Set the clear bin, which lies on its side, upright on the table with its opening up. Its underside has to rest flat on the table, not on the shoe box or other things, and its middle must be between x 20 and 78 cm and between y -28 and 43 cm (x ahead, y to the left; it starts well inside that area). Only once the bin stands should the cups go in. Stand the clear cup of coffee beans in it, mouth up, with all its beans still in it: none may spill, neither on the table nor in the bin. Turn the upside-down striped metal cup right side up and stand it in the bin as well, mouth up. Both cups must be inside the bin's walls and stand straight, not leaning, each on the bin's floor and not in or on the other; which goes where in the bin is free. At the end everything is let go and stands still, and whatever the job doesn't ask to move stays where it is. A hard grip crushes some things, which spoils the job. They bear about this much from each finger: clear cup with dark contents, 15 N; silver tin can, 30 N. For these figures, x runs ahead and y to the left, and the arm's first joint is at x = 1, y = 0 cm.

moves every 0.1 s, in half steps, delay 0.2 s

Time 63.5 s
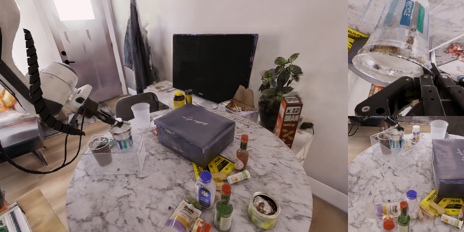C528 R434596410565572523449519584006e401461318

R500580516504504500495
R500556516504504500495
R500540514506504499495
R501524512506504499495
R499514508506504499495
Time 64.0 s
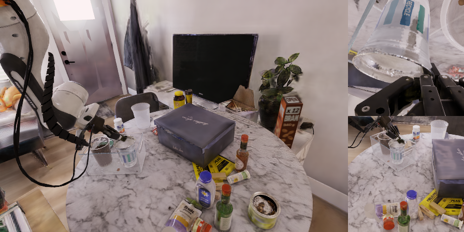C528 R434613411564573522449519584006e404468332

R499506508504504499495
R501504506
R501504504
R502504502
R500504502
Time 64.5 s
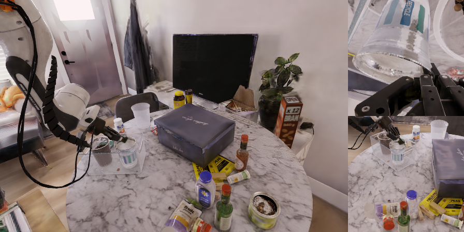C528 R434615411564573523450518584006e404470334

R500504502
R500504502
R500504500
R500504500
R500504500
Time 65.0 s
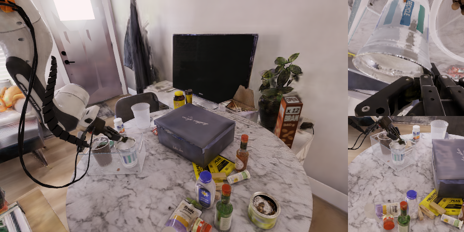C528 R434615412565572523451518585006e404470335

R500504500
R500504498
R498504498500500500540
R498502498500500500540
R495492495500500500540
R494476499500500500536
